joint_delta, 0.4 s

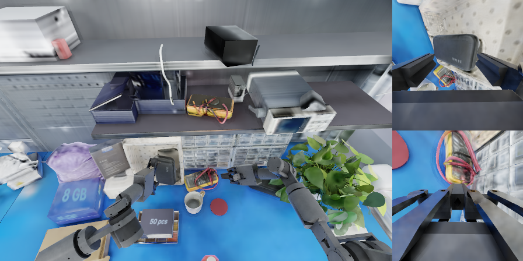R joints 116 -97 -74 -61 -145 -57 57, 643 -144 71, 41 59 -70, 75 23 63, 0. L joints 79 100 -46 -98 35 78 -145, 565 174 223, 74 -10 -67, 66 -10 74, 74. Torso joints 111. Base. Camera 104 4 926, 72 0 -69, -1 -100 -1

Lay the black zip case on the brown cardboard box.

L456487497523447514493499 B500500500
